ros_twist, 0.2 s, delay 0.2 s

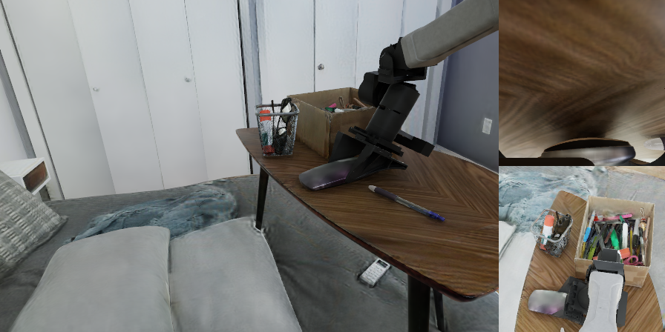R 476 127 22, 2 50 -87, -100 0 -2, 63. Camera -58 474 304, 88 -26 -39, -31 -95 -6

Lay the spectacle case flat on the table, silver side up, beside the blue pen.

twist: {linear: {x: 0.001, y: -0.002, z: -0.001}, angular: {x: 0.00, y: 0.00, z: 0.00}}
gripper: {position: 0.057}
